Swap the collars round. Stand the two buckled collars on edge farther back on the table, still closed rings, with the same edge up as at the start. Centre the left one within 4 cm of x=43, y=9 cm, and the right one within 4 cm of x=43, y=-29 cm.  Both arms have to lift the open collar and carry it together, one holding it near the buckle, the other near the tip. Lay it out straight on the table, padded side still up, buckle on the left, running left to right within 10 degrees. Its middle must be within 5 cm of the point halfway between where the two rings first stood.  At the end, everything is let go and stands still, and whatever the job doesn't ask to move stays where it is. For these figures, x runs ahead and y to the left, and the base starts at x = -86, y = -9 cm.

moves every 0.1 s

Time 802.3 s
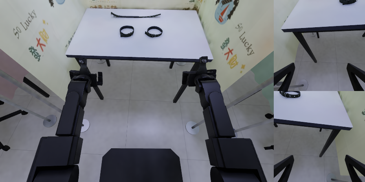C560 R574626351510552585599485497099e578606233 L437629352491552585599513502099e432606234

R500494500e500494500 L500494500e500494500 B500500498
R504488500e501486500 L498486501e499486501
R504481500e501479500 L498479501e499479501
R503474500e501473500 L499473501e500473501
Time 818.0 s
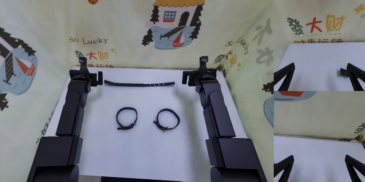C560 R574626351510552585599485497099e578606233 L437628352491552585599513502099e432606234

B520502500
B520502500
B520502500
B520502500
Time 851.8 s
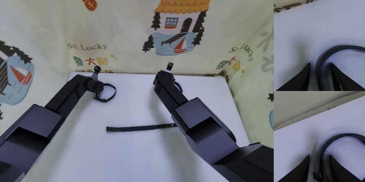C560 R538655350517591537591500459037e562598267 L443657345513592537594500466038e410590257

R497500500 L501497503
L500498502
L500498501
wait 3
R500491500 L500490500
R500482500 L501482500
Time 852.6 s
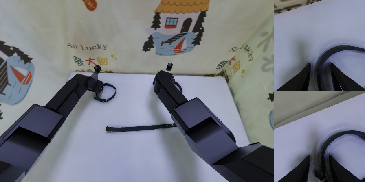C560 R537655349515593535591501459037e562598267 L444655346513592537594500467038e410590257

R502467500 L501467499
R503458499503499498500 L499461495
R508460491504499497500 L496461485
R509466482504499497500 L492470473
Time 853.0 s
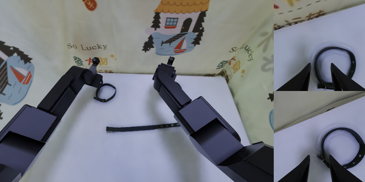C560 R536640346515592535591501458037e566598267 L445641344514591538594500467038e408589255

R506476479503498498500 L494481470
R504488476 L497485476
R506496484 L497490487
R506499493 L495497492
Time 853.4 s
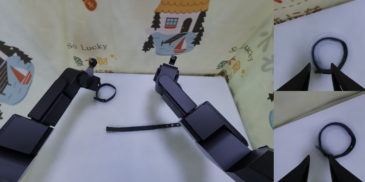C560 R535635341514592537592502460037e570598264 L446635338514591539594500466038e404590248

R507502496 L494501494
R507503496 L494502494
R507503496 L493502494
R507503496 L493502494
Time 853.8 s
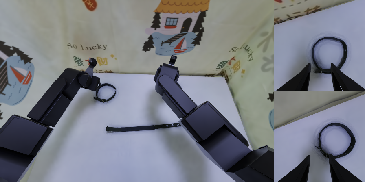C560 R536635341515592538592502460037e570598264 L445636337514591539594500466038e404590248

R506503496 L495502496
R503503496 L498501498
R502501498
hold
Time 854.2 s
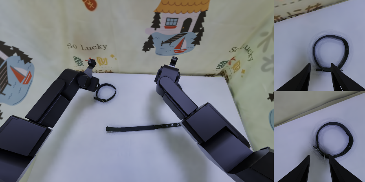C560 R537635340515592537592501460037e571599263 L445636337514591538594500466038e403589247

hold
hold
hold
hold
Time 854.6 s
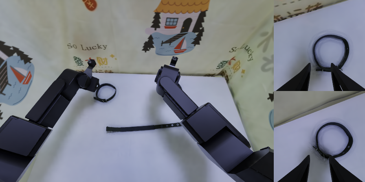C560 R537635340516591537592501460037e571599263 L444636337514591538594500466038e403589247

hold
hold
hold
hold
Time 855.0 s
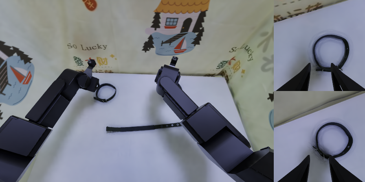C560 R537635340516591537592501460037e571599263 L444636337514591538594500466038e403589247

hold
hold
hold
hold
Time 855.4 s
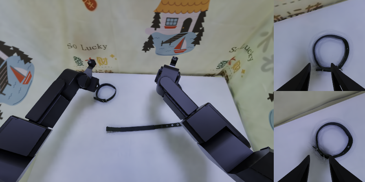C560 R537635340516591537592501460037e571599263 L444636337514591538594500466038e403589247

done
